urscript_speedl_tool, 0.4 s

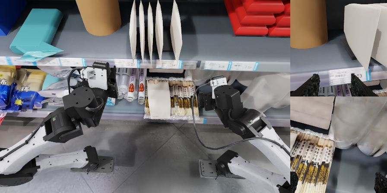R 270 636 401, -1 51 86, 98 -18 11, 85. L -125 453 377, 18 2 98, 98 3 -18, 38. Camera 915, -1 86 51, 100 1 0

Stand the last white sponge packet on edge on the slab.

speedl(in_tool([-0.014, -0.058, 0.007, -0.03, 0.13, -0.36]), a=5) # right
rq_move(38) # right
speedl(in_tool([0.008, -0.117, -0.021, 0.22, -0.16, -0.07]), a=5) # left
rq_move(133) # left
